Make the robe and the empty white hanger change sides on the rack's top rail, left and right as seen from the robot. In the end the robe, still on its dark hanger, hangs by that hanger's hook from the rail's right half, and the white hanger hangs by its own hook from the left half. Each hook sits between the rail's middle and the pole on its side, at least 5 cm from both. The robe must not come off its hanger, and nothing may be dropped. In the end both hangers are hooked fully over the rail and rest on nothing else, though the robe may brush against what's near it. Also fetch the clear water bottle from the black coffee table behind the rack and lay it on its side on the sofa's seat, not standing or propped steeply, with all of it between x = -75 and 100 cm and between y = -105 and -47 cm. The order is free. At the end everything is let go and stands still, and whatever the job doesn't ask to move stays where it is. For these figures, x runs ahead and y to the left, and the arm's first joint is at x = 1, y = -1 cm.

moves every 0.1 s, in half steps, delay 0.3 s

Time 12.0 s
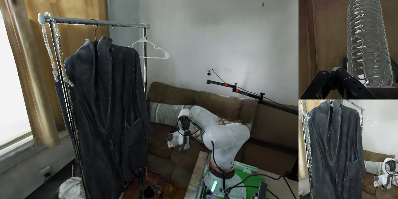C522 R589779601548572550573499432063e576641504

R519500508503504499516
R517500504501504498507
R511502502
R504502501
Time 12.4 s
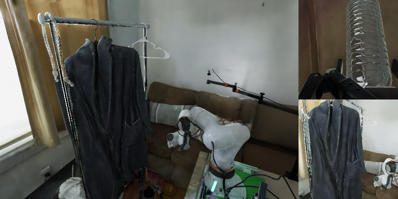C522 R589780603548571551573500432081e577643503

hold
R497502498
R497500498
hold
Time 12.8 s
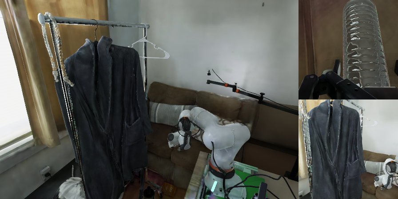C522 R591780604549571551572500431085e578644503

hold
hold
hold
R494478491
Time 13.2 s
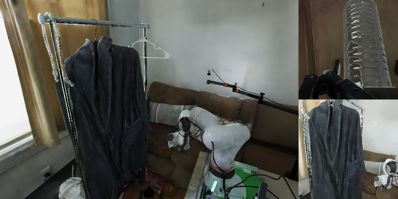C522 R591780604549571551572499431085e578644503

R487456484499500502500
R475422469497506505500
R466390455493510507500
R457368439490516510500
R457356425487520513500
R462352411483526515500
R467350400480528515500
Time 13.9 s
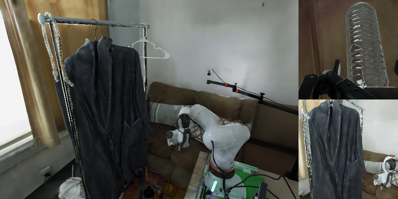C522 R588773603549572549571500430085e576635504

R464338386475536522500
R463328378472540527500
R464322376471544531500
R465322377475544534500
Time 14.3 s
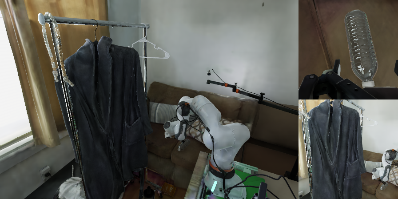C522 R580755597548579539562502421085e575613504

R474342385479540531500
R480364394484536528500
R492398409486528520500e532394439
R497424423490524515500
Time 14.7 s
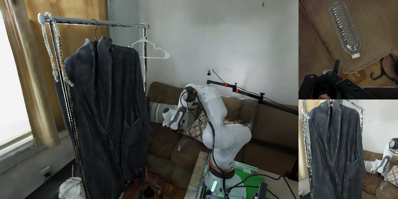C522 R571731586540590518542500409085e581590500

R503454442494516508500
R507474458497508505500
R511488469
R511492476
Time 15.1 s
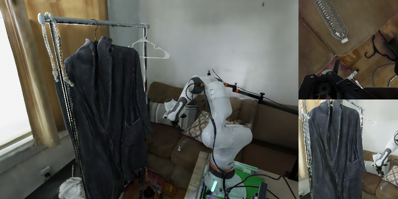C522 R567716576530595507529498404085e587576493

R511492481
R509490484
R506490487
R506490492
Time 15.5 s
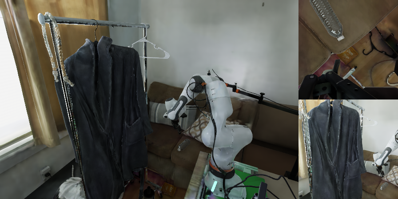C522 R567715574529596505527497404085e587573491

R502494497
hold
hold
R501504503
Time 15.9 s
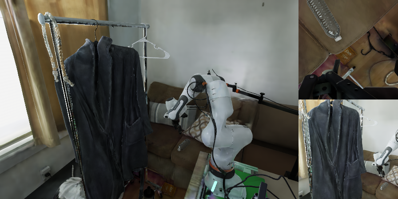C522 R568714572529596505527496404085e588572490

R501504503
R501504503
R501504503
R501504503
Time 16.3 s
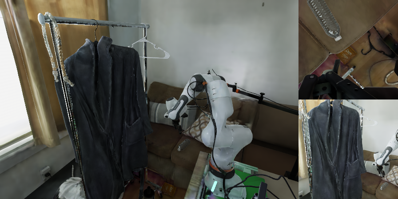C522 R568713572529596505527497404085e588571490

R499504502
R499504502
R499504502
R490476486499504502460
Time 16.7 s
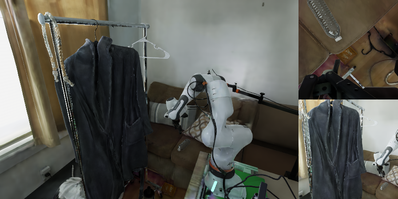C522 R569713572529596505527497404085e588571490

R481448470496510502460
R470408448493516507460
R462370428492518509460
R460338410490520510469
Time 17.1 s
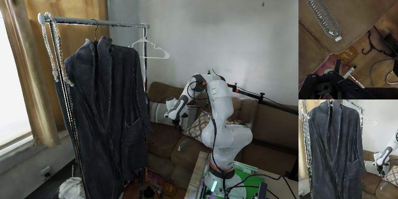C522 R568713571528596505525497403077e588570489

R463322397490520510478
R467316388489520512487
R468318384489520512500
R468322384490518515500
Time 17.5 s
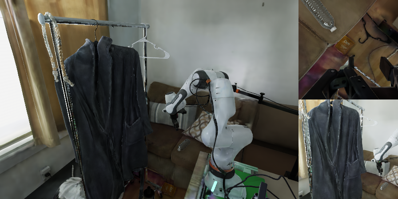C522 R560698564522598499514496401040e589562480

R467326385491518516500
R466328387493518517500
R465330389494518515500
R464332390496516517500
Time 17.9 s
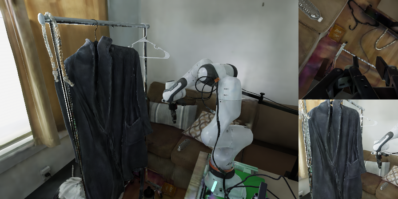C522 R552672551513599493501492400032e589549461

R460334392498516518500
R455336392499516519500
R451336391501518520500
R446338391503518521500e528504367
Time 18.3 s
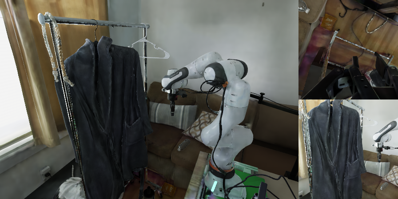C522 R545647537502599489489489401032e590543440

R446338391503518521500e534510376
R444336391504518522500
R441336394506518523500
R439336398507518524500
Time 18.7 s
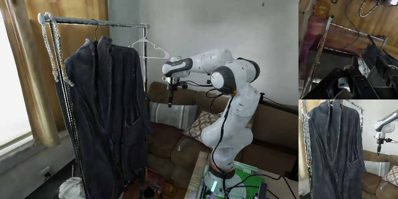C522 R537623523489599491481489403032e591542420

R436338398507516524500
R435340397509514526500
R434340399511514527500
R431342399514512526500e536528437
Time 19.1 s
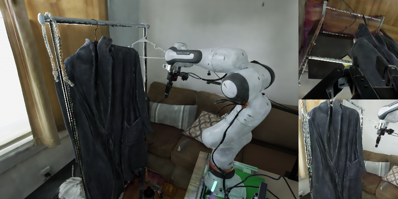C522 R527599509476597497472490405032e596545404

R428344400515510527500e534528446
R424346399518506527500
R420348404521506529500
R413350411523506530500
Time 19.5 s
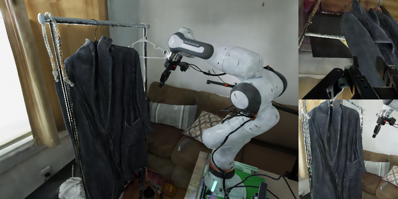C522 R518578497463593506466493406032e599549393

R407354412525506531500
R401356415525506531500
R397358417525506531500
R392358421522506532500e485502494
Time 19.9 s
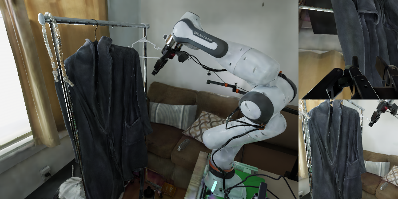C522 R506555483449584518462497407032e604553385

R387358425522506532500e477498501
R380360428521506534500
R373362430520506535500
R368366439517508536500
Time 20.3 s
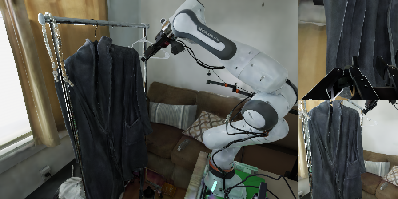C522 R490531468435569532458503409032e603557379

R362368450517510536500
R368382463513512533500
R377394471511512530500
R399416482509508523500
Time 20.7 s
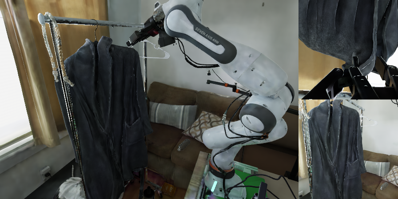C522 R473511456424550542453504412032e598557379

R420430489506506519500
R449452497502502511500
R468466500
R482478502
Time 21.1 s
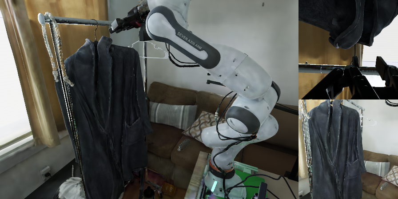C522 R457497450421534550447501415032e587557379

R486482503
R486488503
R486490503
R489492502
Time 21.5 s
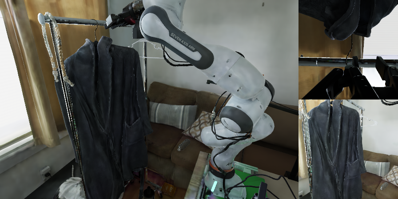C522 R453494450420531551446499416032e583557381

R492496502
hold
hold
R503504499
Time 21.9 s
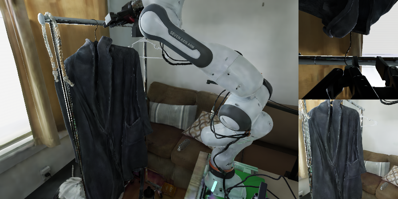C522 R452492450419531551447499415032e583556382

R504504498
R504504501
R503502502
R503502502
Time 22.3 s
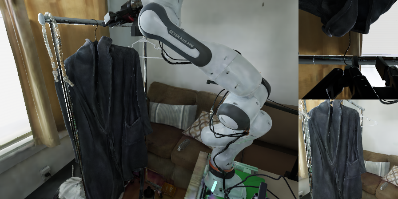C522 R451492450419531550447499415032e582556383

R503502502
R503502502
R503502502
R486504520503510499500
R470506537503518499500
R447510556502528501500
R430512566502532501500
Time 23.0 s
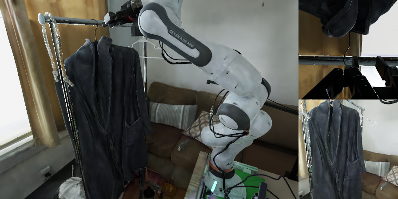C522 R451492450419531550447499415032e581556383

R427512564501526503500
R434510557501518503500
R448504540501510503500
R461500525
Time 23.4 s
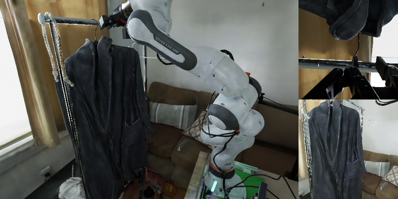C522 R445495458426532560437501422032e573557385

R469496513
R474496506
R474496506497496505500
R473498508498496506500
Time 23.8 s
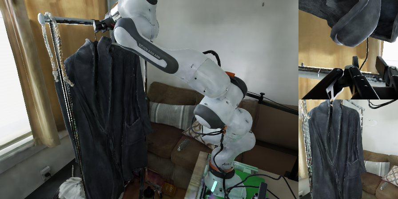C522 R438498466431532565432502427032e564559390

R472498510498496506500
R472500510498496506500
R473502508498496506500
R473504508500496507500
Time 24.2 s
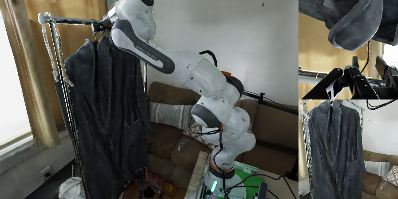C522 R435500469432532565432503427032e562559392

R475504505500496507500
R475506505500496507500
R480504501498496506500
R483502500498496506500
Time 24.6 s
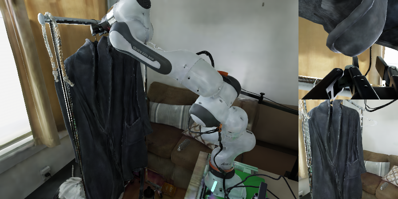C522 R433502471432533565432503427032e561559393

R487498498498496506500
R488494497500496507500
R486494495500496507468
R486494495500496507468
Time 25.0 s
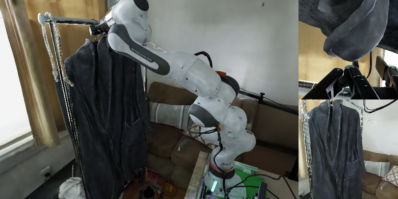C522 R431503472432533565432503427032e560559393

R489498498498498506472
R494500498498498503481
R501492498499500502490
R504484498500500500491
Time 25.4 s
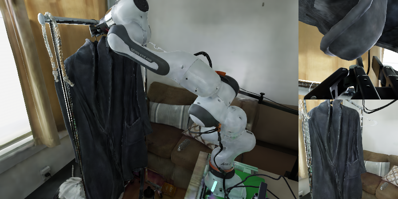C522 R430502472430531565432502426015e560559394

R504484498500498500492
R505484496500498500492
R503484495
R505484493
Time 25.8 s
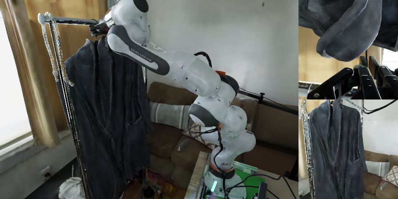C522 R430502472430531564432500426008e560559394

R503484492
R503484492
R503484492
R503484492
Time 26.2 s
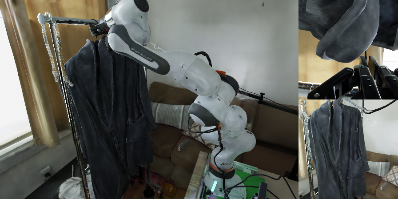C522 R430502472430531564432500426007e560559394

R503484492
R501484496
R501484498
R503484502
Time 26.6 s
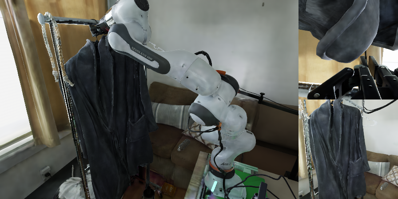C522 R430502472430532563433499426007e560558394

R504486505
R503490507
R504492505
R502496504
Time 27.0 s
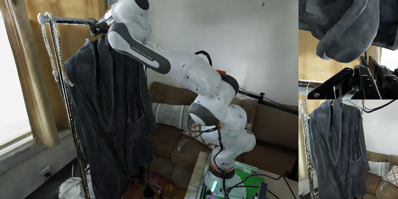C522 R430501470429532563433500426007e560558395

hold
hold
hold
hold
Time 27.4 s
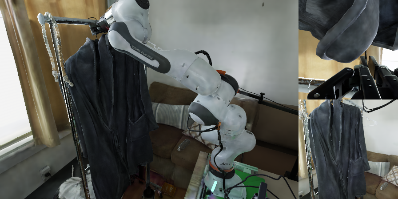C522 R430501471430532564433500426007e560558395

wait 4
R507500512
R513500523
R525502541
R532504556
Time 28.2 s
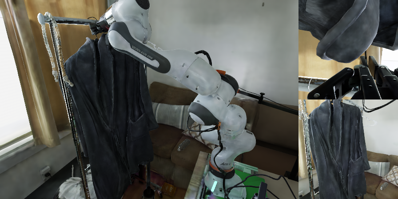C522 R430500471429531564433500426007e560558395

R540508569
R546510575
R547514576
R546516575
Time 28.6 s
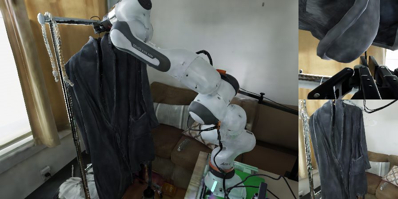C522 R433499478430530565432501427007e560558396

R544518571497496498493
R540518569497494498493
R538520565496494499493
R535520563496494499493
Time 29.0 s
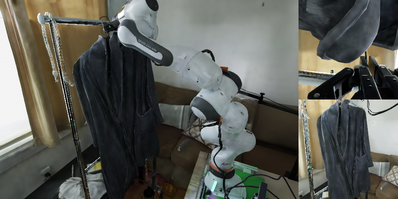C522 R442498491431529566431501428007e563555398

R533520561496494499493
R531520560496492499493
R528520558497492498493
R527518557497492498493
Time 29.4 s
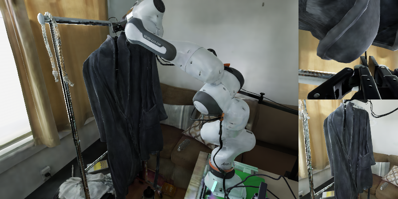C522 R450498505432529567430501428007e566552402

R521518548497492498493
R513518538496492499493
R499526519496492499493e527486521
R487534501496492499493e522490510
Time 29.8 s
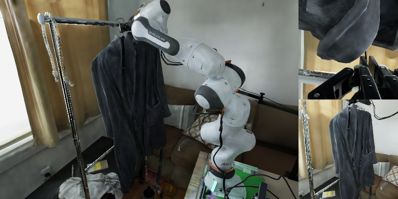C522 R458498518432529567430502429007e569549406

R477534484496492499493
R473530476497492498493
R473526472497494498525
R475522473498494496525
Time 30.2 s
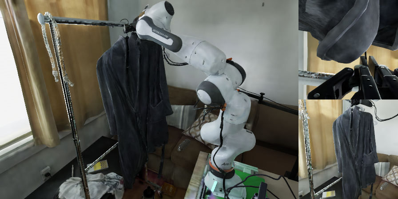C522 R462499525431529567431501428007e572547410

R478520475498494496524
R475536476495494494515
R474548482491496492506
R481548492491498492500
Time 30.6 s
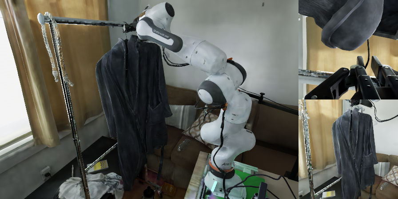C522 R462497525430526567431501428021e572547410

R486542495492498494500
R489528498492500497500
R496514499
hold
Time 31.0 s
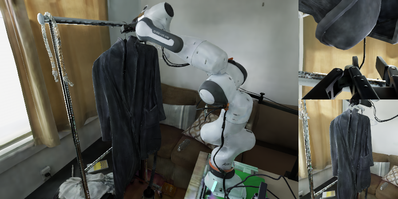C522 R459500522430528565433502426032e573547409

R505496503
R505494503
R505494503
R505494503
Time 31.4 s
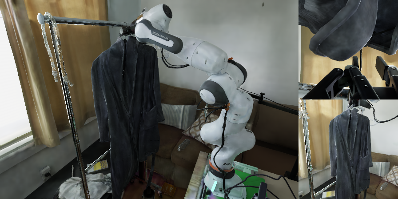C522 R458503522429531564433501426032e573547409

R505494503
R503494502
R503494502
R502496501
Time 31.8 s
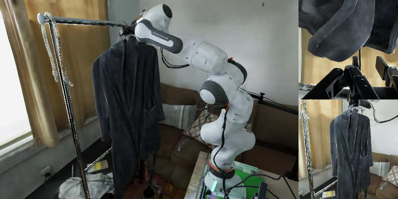C522 R458503522430531564433500426032e573547409

hold
hold
hold
hold
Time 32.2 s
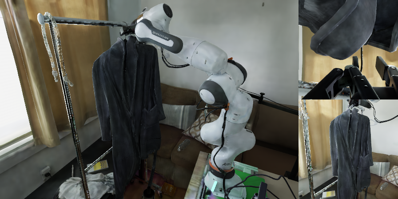C522 R459503522430531564433500426032e573547409

R506496492
R513490485
R522484479
R527482475
R532480464
R535482456
R554476442498496503500
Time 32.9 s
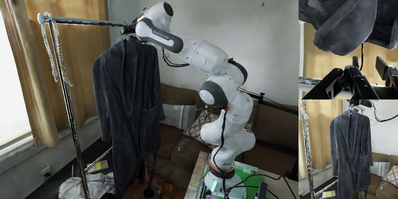C522 R460501521431531565432502427032e573547408

R569474431498494503500
R595480461501492506500
R611488494504490505500
R620508555507486507500
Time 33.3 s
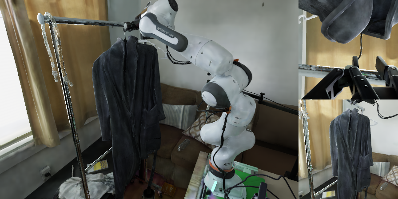C522 R466496516431531566431501427032e576548404

R620524601508482510500
R617534631508480510500
R610536643509478511500
R595534640511478512500e572470579
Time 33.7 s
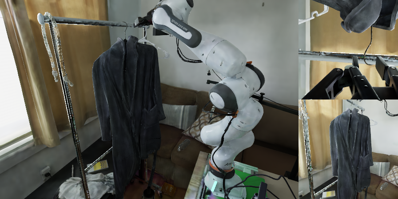C522 R483491516429528565433501426032e583548399

R587528632510480514500e564474583
R566526613510482514500
R553524597509484511500
R532518573509486508500
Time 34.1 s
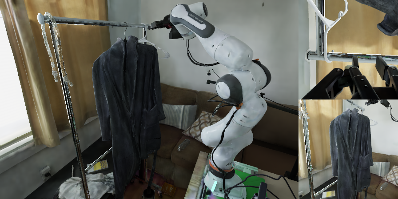C522 R501493534424523561437500422032e590545405

R517514553507486507500
R499510530507488505500
R486508517505490503500
R480510508503492502500
